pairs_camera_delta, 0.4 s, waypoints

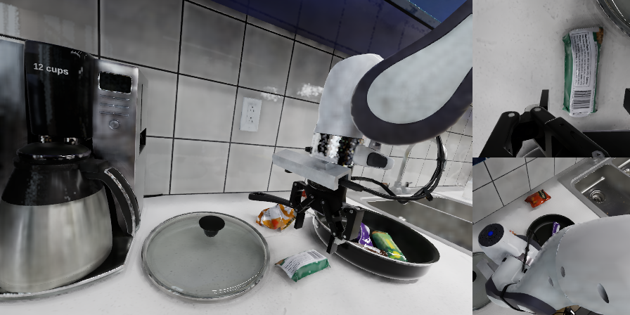R 161 168 396, -13 97 20, -49 -24 84, 78. Camera 297, 14 -97 -20

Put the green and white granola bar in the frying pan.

position x=-12 y=+55 z=+17 rotation rx=+0.0 ry=-1.6 rz=-0.3 grip=+1
